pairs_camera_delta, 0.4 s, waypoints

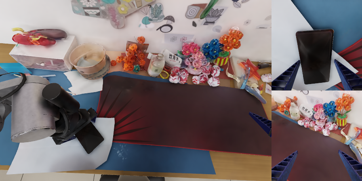R 407 54 412, -34 -43 84, 92 -35 19, 103. L -204 151 517, -2 39 92, 74 -61 28, 87. Camera 553, 4 -43 -90

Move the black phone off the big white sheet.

L: position x=+5 y=-1 z=+3 rotation rx=-0.6 ry=+0.0 rz=-0.1 grip=-53
